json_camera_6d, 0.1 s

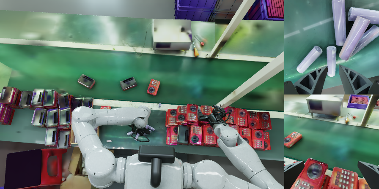R 384 85 1180, -16 -56 81, 98 -19 6, 89. L -26 263 1310, -9 55 83, 92 36 -14, 29. Camera 1366, 0 -33 -94
{"right": {"position": [0.384, 0.085, 1.180], "rotation": [-0.119, -0.806, -0.580, 0.980, -0.189, 0.062], "gripper": 0.089}, "left": {"position": [-0.026, 0.263, 1.310], "rotation": [0.374, -0.753, 0.541, 0.923, 0.359, -0.137], "gripper": 0.029}}

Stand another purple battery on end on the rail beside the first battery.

{"right": {"position": [0.384, 0.085, 1.180], "rotation": [-0.119, -0.806, -0.580, 0.980, -0.189, 0.062], "gripper": 0.089}, "left": {"position": [-0.030, 0.271, 1.327], "rotation": [0.389, -0.752, 0.532, 0.916, 0.380, -0.132], "gripper": 0.031}}
